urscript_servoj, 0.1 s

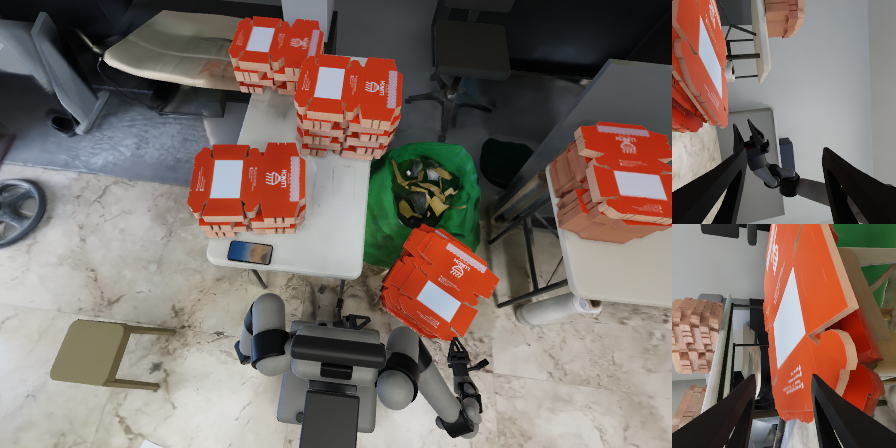R joints 51 57 12 -67 115 22 -67, 127 -482 -155, 97 8 -22, -21 -13 -97, 39. L joints 17 30 -53 -77 73 5 -58, 166 -117 -96, 33 -92 20, -10 18 98, 54. Camera -35 14 1244, 41 2 -91, 10 -99 2
servoj([0.8833, 0.9996, 0.2112, -1.1758, 1.9997, 0.3763, -1.1641]) # right
rq_move(144) # right
servoj([0.2956, 0.5275, -0.9316, -1.3518, 1.2698, 0.0931, -1.0193]) # left
rq_move(101) # left

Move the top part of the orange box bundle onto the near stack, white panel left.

servoj([0.8855, 0.9720, 0.2075, -1.0853, 2.0228, 0.4076, -1.2169]) # right
rq_move(157) # right
rq_move(100) # left
